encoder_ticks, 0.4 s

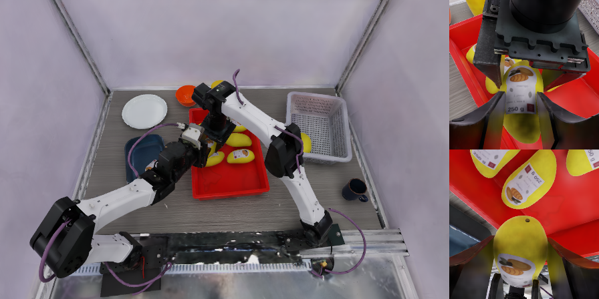R joints 39 133 134 -84 1 75, 343 14 145, 10 7 -99, -58 -80 -12, 55. L joints -44 76 38 23 -9 -5, 311 39 183, 79 -55 -27, -56 -83 4, 36. Camera -162 21 923, 52 -6 -85, -11 -99 0
2487,3563,3575,1094,2058,2904,55,1550,2912,2476,2307,1950,1995,36

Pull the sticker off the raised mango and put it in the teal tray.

2486,3556,3567,1098,2057,2899,15,1540,2819,2502,2184,1938,1993,0
